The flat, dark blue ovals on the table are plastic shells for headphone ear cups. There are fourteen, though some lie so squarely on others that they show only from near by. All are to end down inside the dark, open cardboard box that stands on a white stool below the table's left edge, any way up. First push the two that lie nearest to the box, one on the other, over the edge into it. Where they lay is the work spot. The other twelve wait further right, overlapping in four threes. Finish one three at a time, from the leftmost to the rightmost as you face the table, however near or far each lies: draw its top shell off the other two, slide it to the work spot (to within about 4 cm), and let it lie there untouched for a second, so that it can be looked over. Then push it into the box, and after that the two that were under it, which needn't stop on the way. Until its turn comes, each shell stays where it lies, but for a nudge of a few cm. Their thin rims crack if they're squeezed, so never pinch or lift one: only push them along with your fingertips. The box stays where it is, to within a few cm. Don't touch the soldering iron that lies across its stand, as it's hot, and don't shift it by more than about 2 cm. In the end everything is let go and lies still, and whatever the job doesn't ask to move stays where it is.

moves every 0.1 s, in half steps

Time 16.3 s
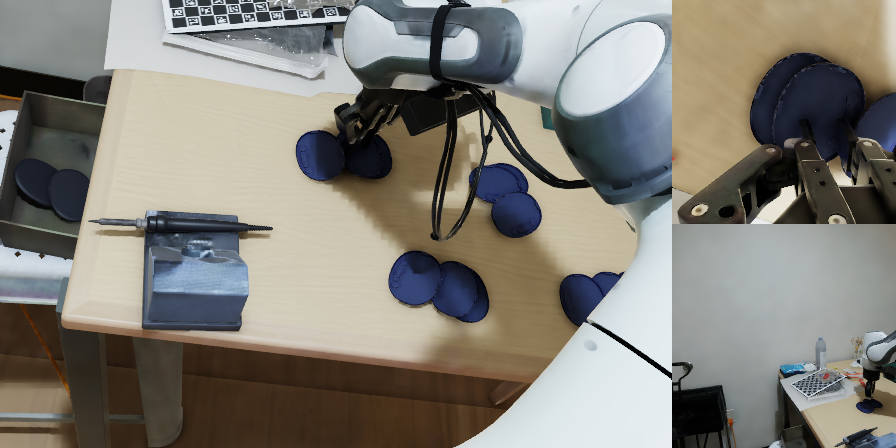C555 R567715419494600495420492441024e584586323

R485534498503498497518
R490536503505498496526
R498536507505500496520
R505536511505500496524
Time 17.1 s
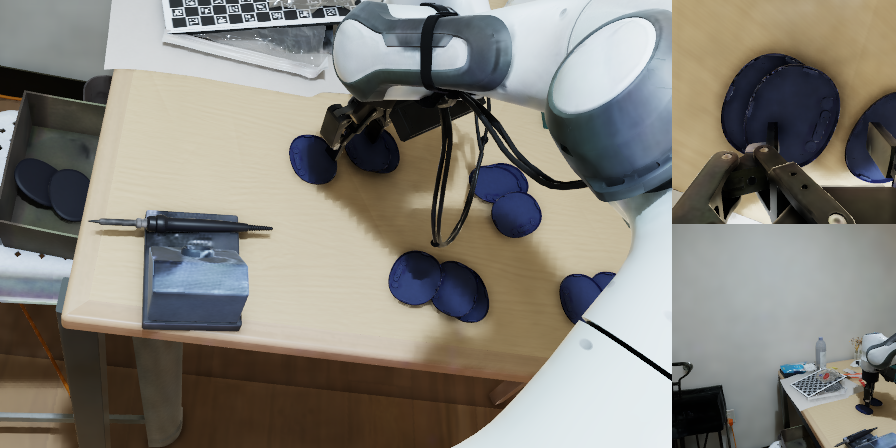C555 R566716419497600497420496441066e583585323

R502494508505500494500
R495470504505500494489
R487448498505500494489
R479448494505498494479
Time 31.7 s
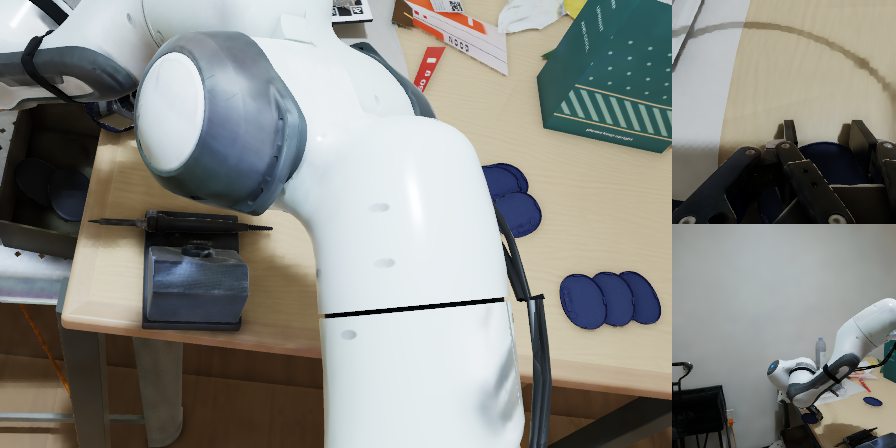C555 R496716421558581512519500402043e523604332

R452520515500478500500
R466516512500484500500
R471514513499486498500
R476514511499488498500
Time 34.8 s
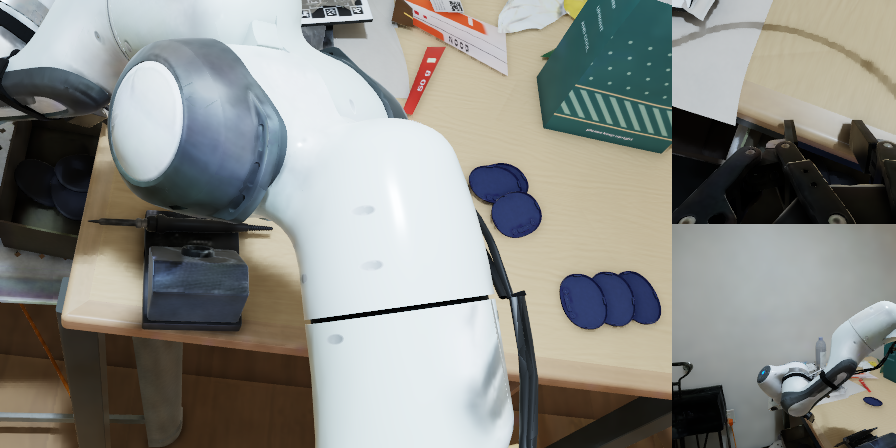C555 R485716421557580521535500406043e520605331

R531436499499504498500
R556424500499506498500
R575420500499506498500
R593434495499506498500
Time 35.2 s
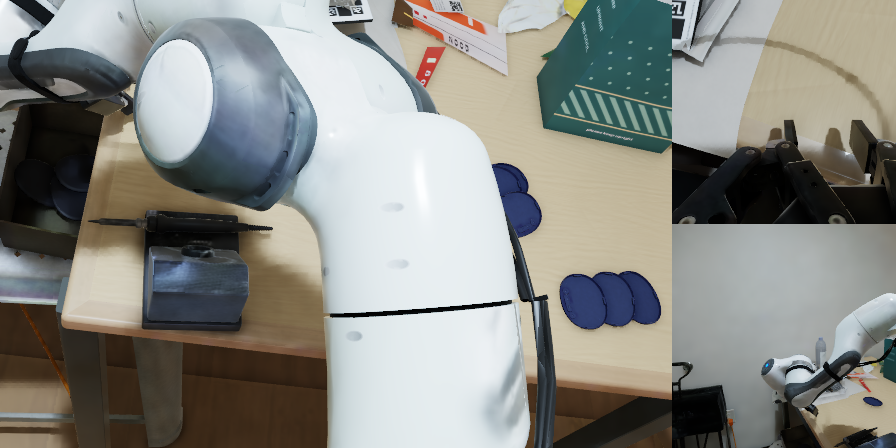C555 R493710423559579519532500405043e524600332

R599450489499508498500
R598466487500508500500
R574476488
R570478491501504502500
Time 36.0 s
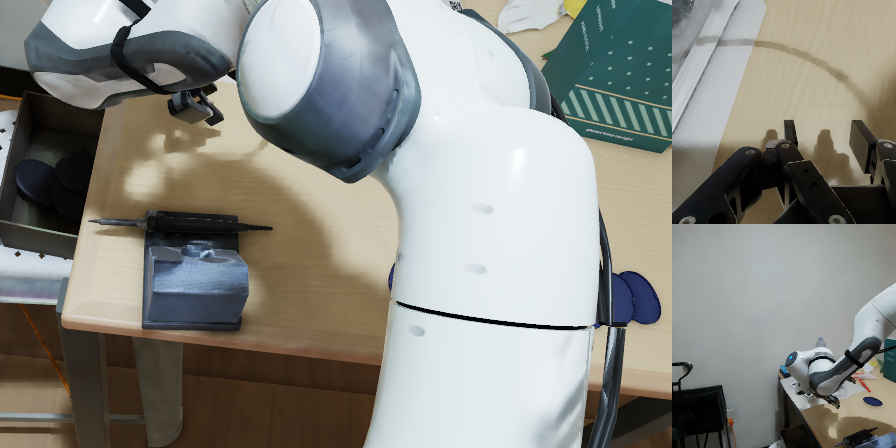C555 R519707421562577513523497403043e538590332

R580474503504504501500
R587474505506504500500
R571474506
R573474507506502500500
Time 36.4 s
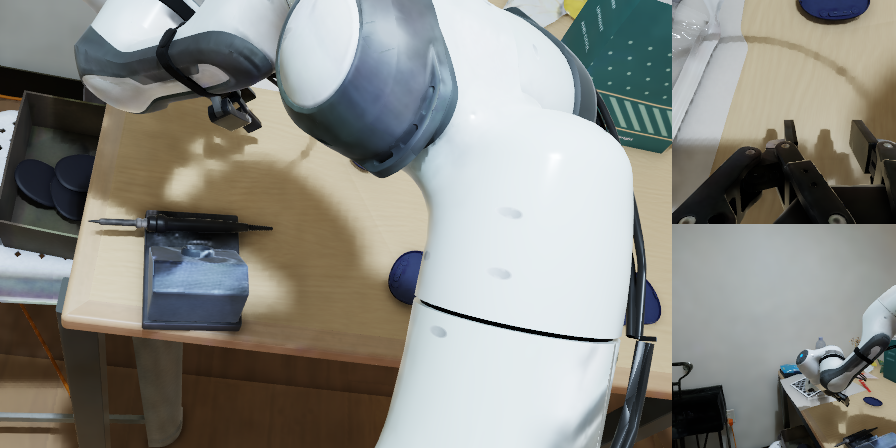C555 R532707420563577510519497402043e543587331

R578472508506502500500
R586472507506502498500
R572472509
R574474511506502500500
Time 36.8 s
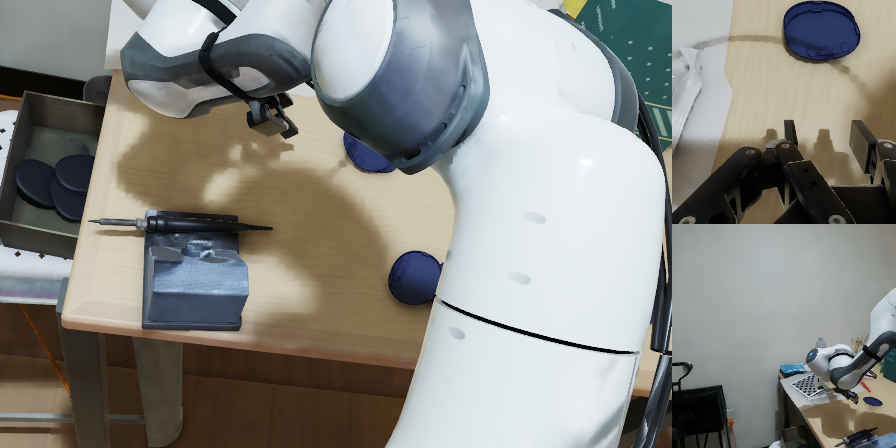C555 R544707420564576508516497401043e548584330

R578472510504502501500
R587472511504502501500
R572472511
R575474513504500501500
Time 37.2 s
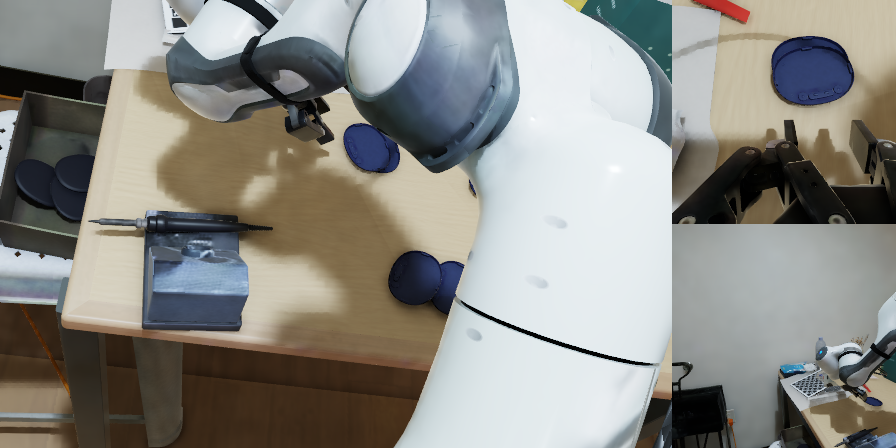C555 R557706420565576506511498401043e553583330

R577474512504500499500
R585474512504500499500
R571474514
R573482513502498499500
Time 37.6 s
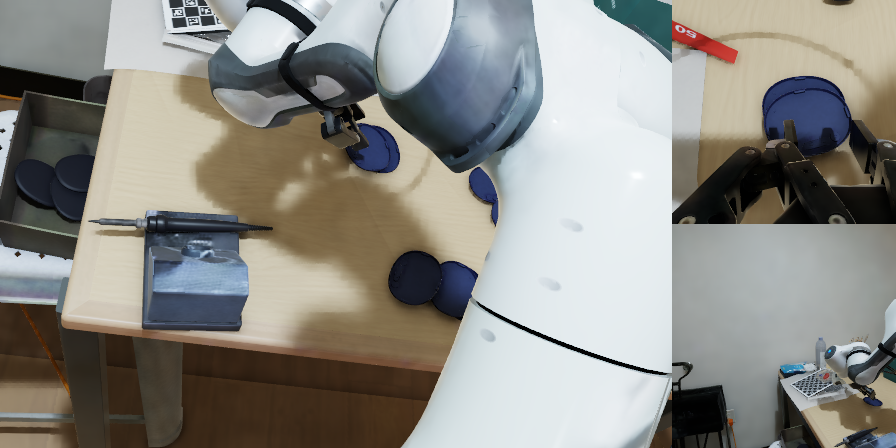C555 R569706419566575504507499400043e557582329

R577486514502498499500
R584492514502500499500
R568492517
R562500517
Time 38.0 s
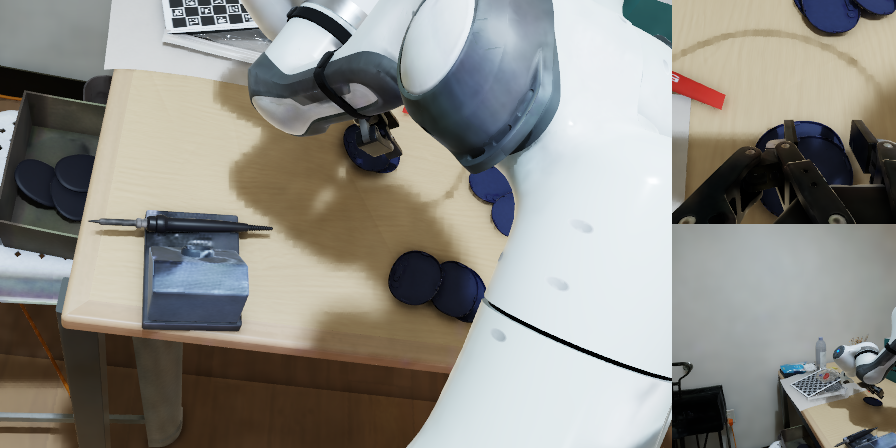C555 R581707419567574502504499400043e561582329

R554504519502496501500
R548508519
R542510521501496502500
R528514523
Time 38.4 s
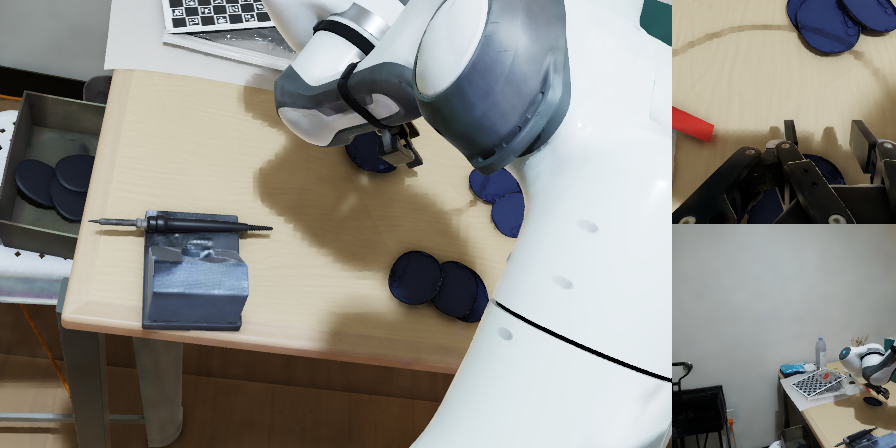C555 R588710418568574500502499400043e563583329

R516514526
R509514531502494501500
R506512534
R502512535
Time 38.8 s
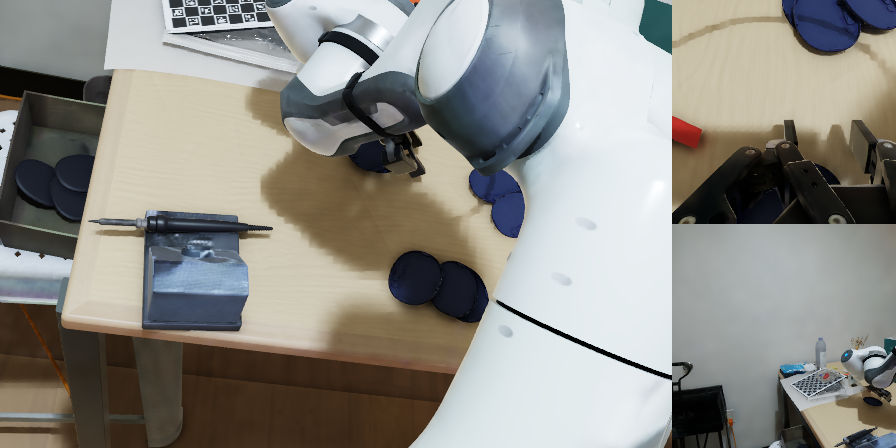C555 R590713417567574500502498400043e564585329

R498510536
R497510537
R497506537504496501500
R497500537506496500500
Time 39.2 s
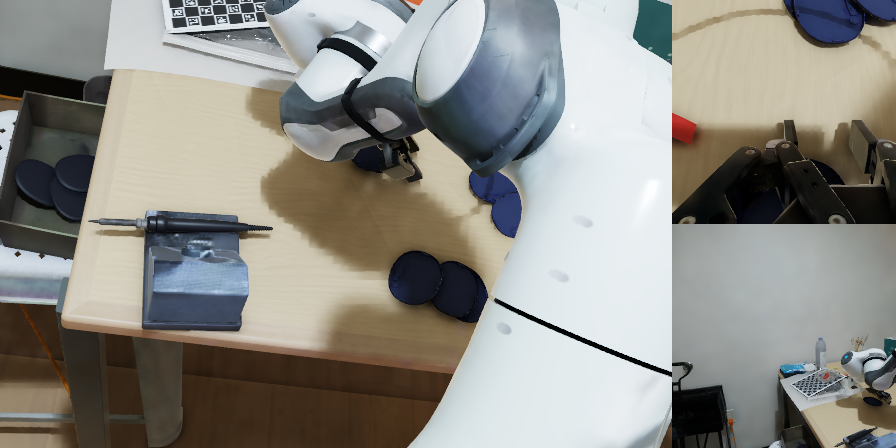C555 R590715416567574500503497400043e565586330

R497494537506496500500
R497492537506496500500
R498490536506496500500
R498490536506496500500
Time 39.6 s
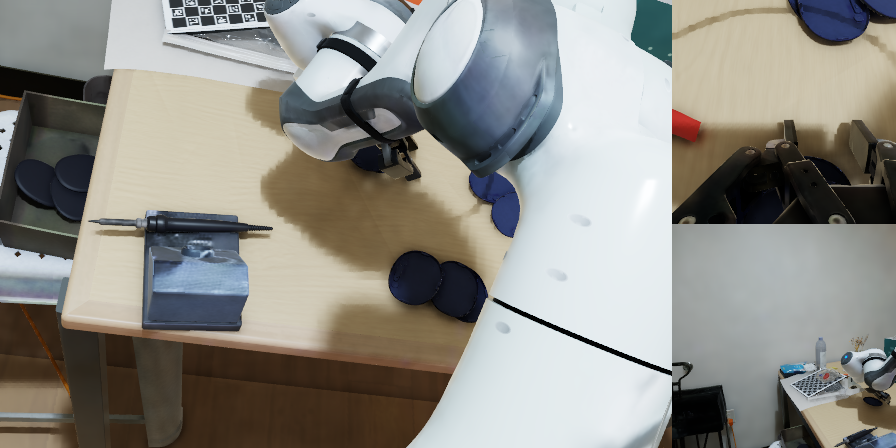C555 R589715418567574501503498400043e564587330

R499492530
R500496519
R501500510
hold
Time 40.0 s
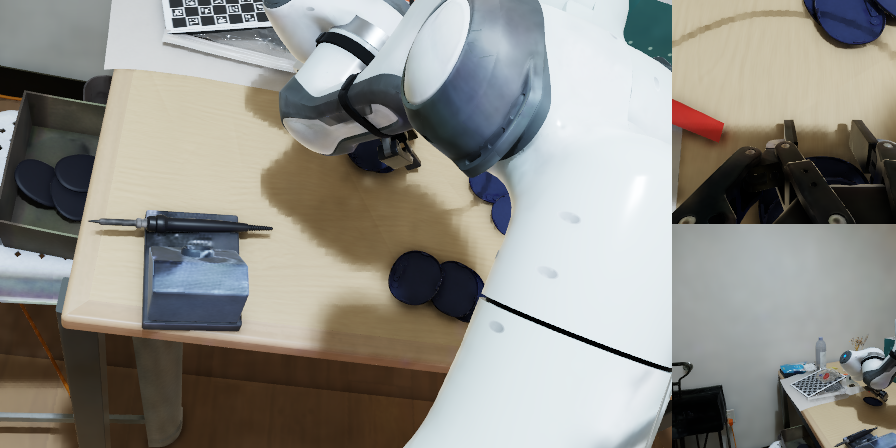C555 R589714421567574503504501400043e563587331

hold
hold
hold
hold
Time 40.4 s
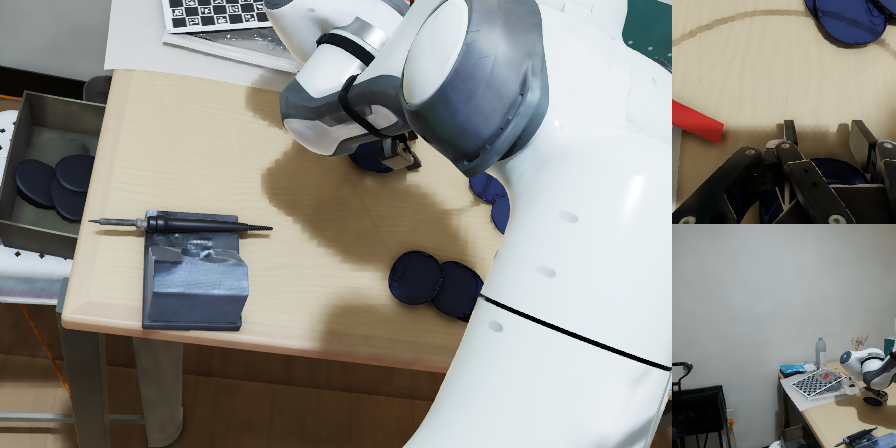C555 R590715421567574503504500400043e563588331

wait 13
R498498499
R498498499
R495506497
R493516498
R480520496
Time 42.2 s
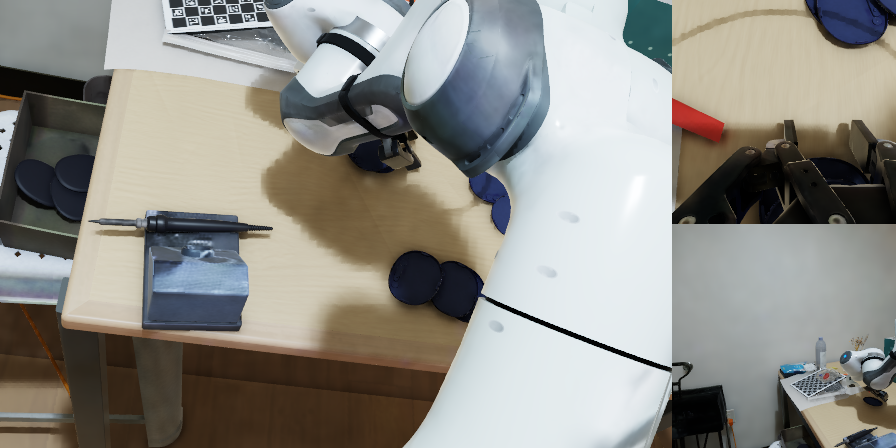C555 R589715421567574503505500400043e563588331

R469522495
R455522495
R448518493499500498500
R441516493501498498500
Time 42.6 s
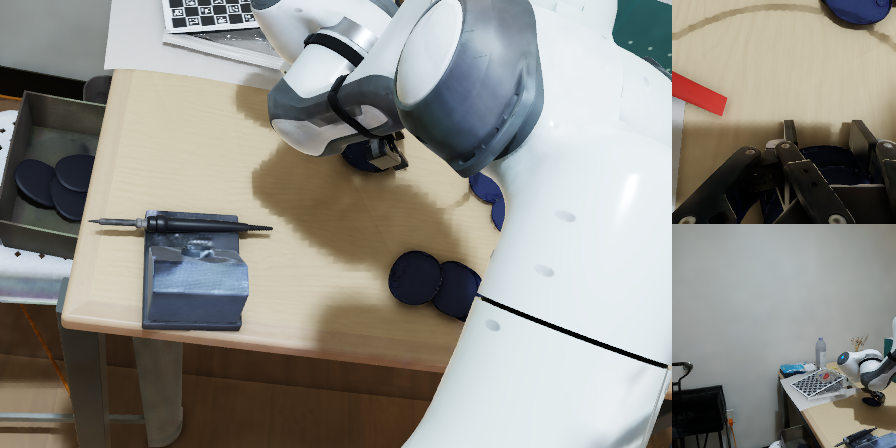C555 R584716422566575504507500400043e562588331

R436516488501498498500
R426518483501496496500
R418518477499492496500
R408516472499490496500
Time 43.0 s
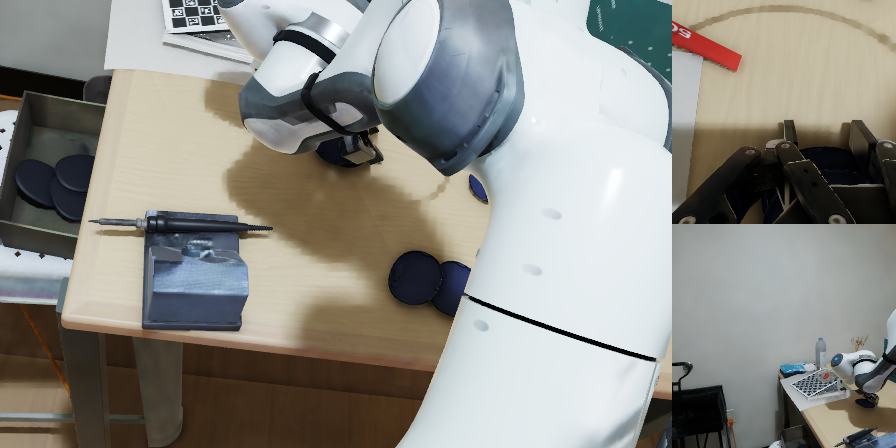C555 R574716422566575507511500401043e558588332

R400518468499488496500
R423516467501492498500
R421512468501490498500
R419510468501488498500
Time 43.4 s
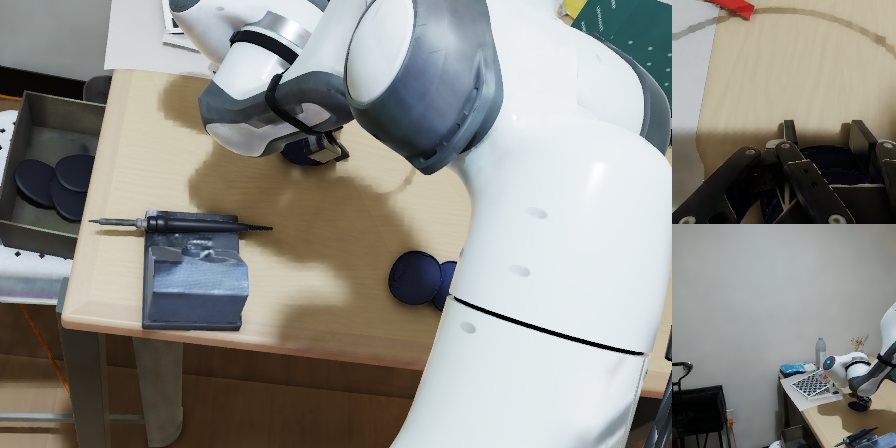C555 R562716421565575511518499402043e553587332

R439510471501492498500
R430510469501490498500
R424512469501490498500
R439508471501492498500
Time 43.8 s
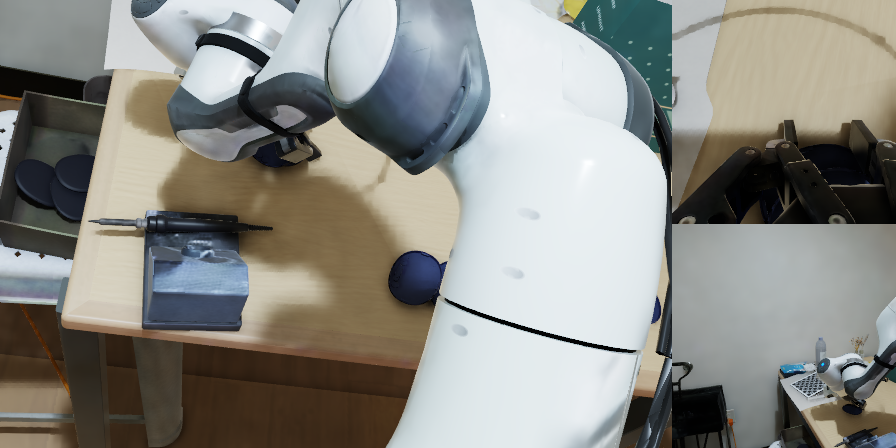C555 R551716419564575515523499403043e550586331

R430506469503494497500
R422510465503494497500
R440514468503496497500
R433516466503496495500
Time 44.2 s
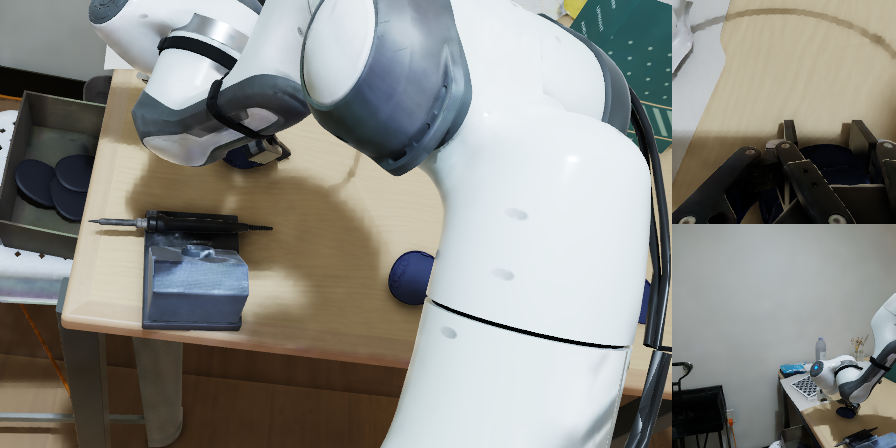C555 R541716418563575518527500404043e546586331

R428514461
R443510465
R432514462501500496500
R428518461
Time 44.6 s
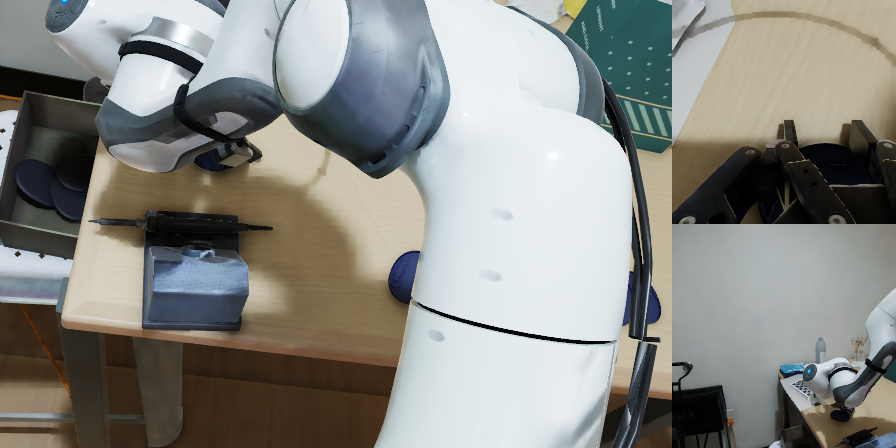C555 R531716415563575520531500405043e542586331

R446516466
R436518467501506496500
R427518468501508498500
R442520476501508498500
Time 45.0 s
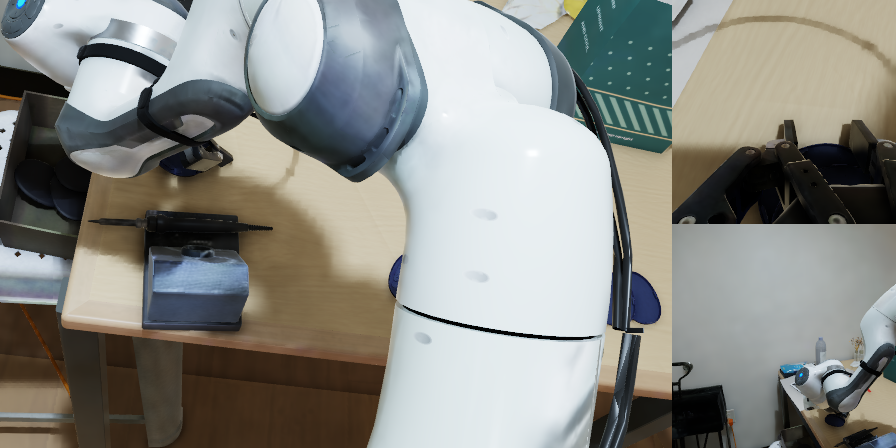C555 R521716412563575521532500405043e537586330

R432522477501508498500
R425526479501508496500
R438528483499508496500
R429534480499510496500
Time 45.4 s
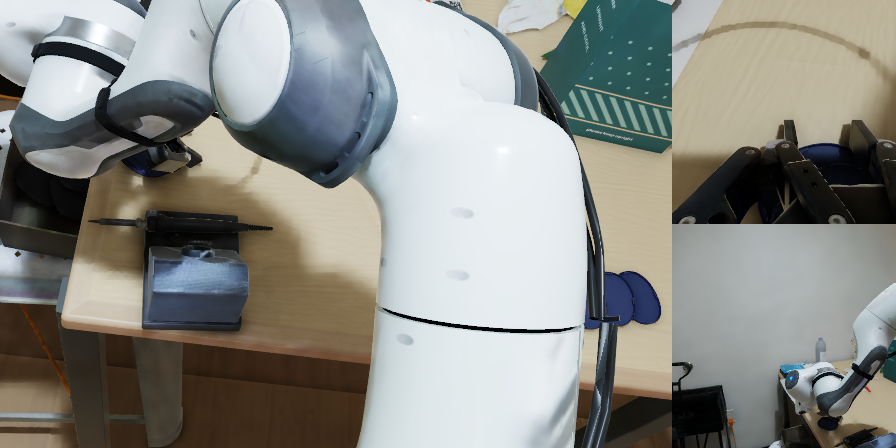C555 R512716410563575521532500405043e533589330

R422538476499510498500
R418542471499510498500
R417546467500510500500
R423544467500510500500
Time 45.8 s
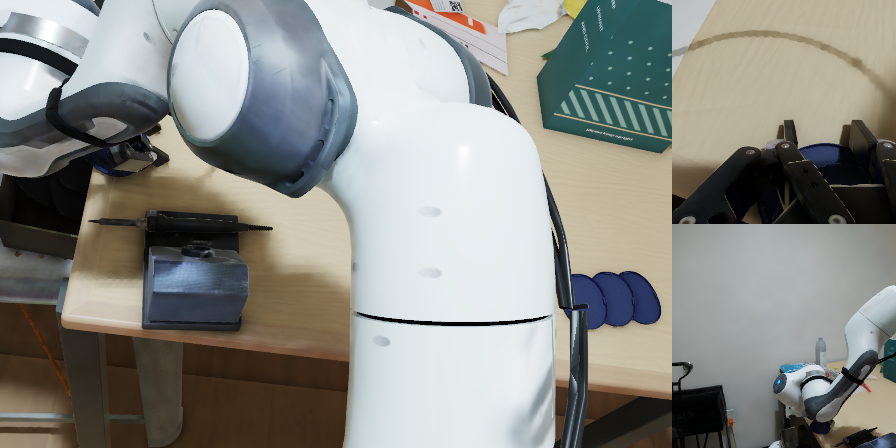C555 R501716408564574521531500405043e527592330

R431542467498510501500
R438544467498512501500e457554503
R434546468498512499500
R445550471499510498500
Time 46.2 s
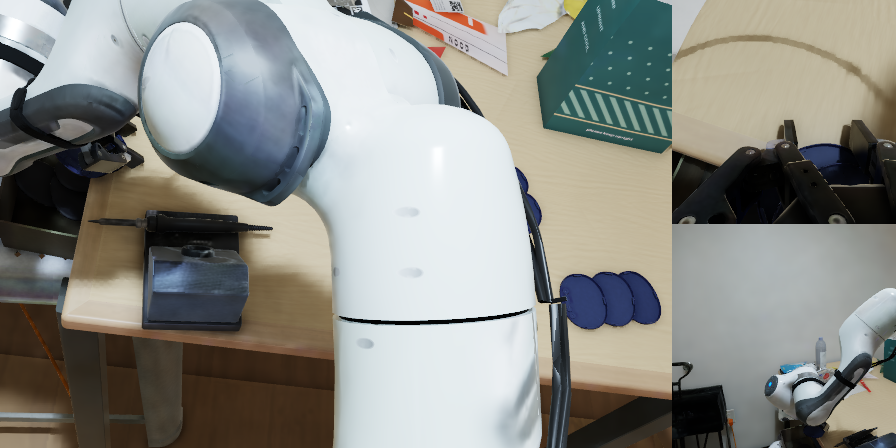C555 R494716406564574520530500405043e523594330

R456550472498510499500
R465554473498510501500
R469552474499510502500
R471552473499508502500
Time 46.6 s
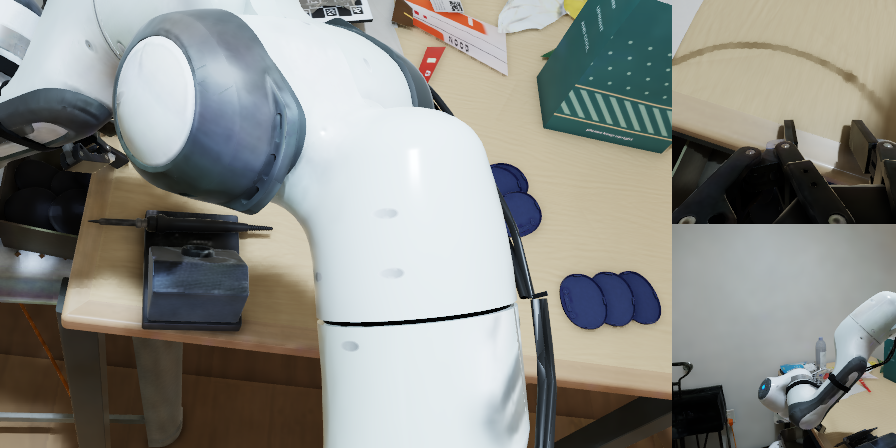C555 R490716405565573520529500404043e520596329

R468548472497508503500
R466542471497508503500
R464542471497508503500
R468540472497508503500
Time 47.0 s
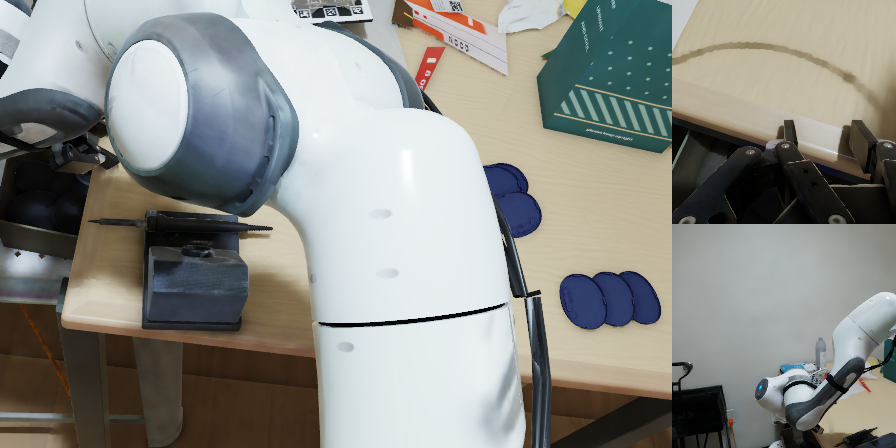C555 R487716404565574520529500404043e519597329

R478538475499508502500
R483538478498508501500
R488538481498508501500
R490536480498508501500
R500500500500500500500
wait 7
R504478499
R506454500
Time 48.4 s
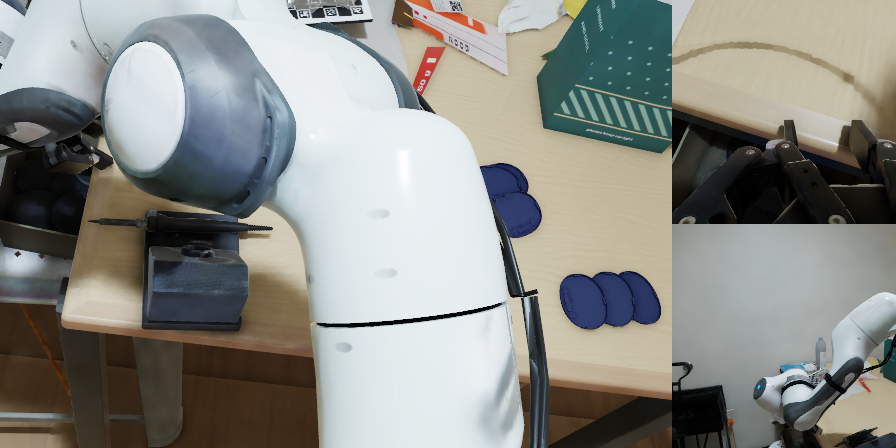C555 R486716404564574519529500404043e519597329

R535430504499514504500
R566412503497524509500
R594424501495534512494
R612444497495538512494
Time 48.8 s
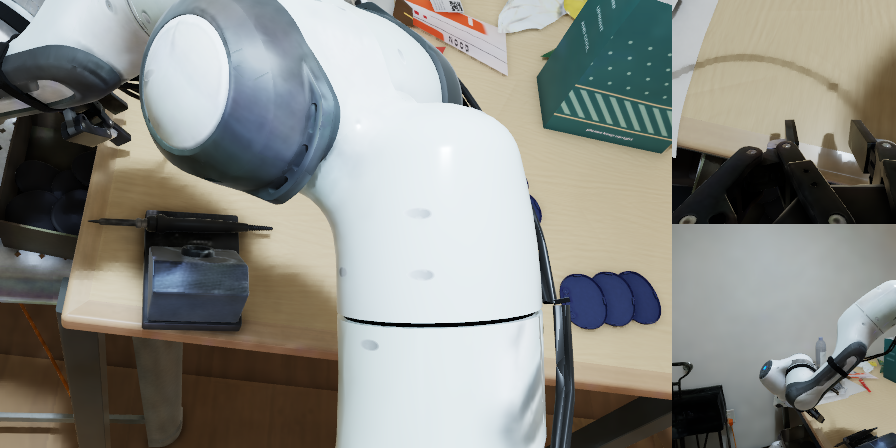C555 R493706408562578512518501402039e525591329

R598468491495532510495
R590486487497532511500
R583492485498534515500
R569494485500532513500
